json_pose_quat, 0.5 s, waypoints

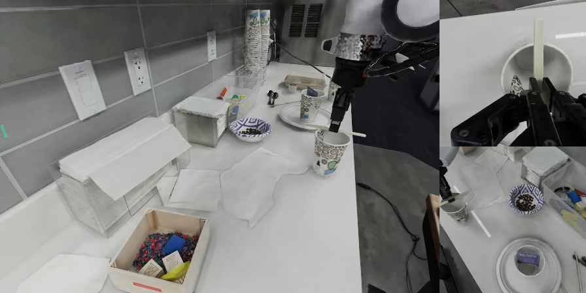R 422 -81 143, 0 -1 -100, 0 100 -1, 11. Camera 402 504 413, 45 -71 -54, -85 -53 -1
{"arm": {"position": [0.422, -0.081, 0.143], "rotation": [0.002, 0.002, -1.000, 0.005], "gripper": 0.011}}

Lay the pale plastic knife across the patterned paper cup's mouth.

{"arm": {"position": [0.418, -0.079, 0.131], "rotation": [0.001, 0.004, -1.000, 0.001], "gripper": 0.000}}
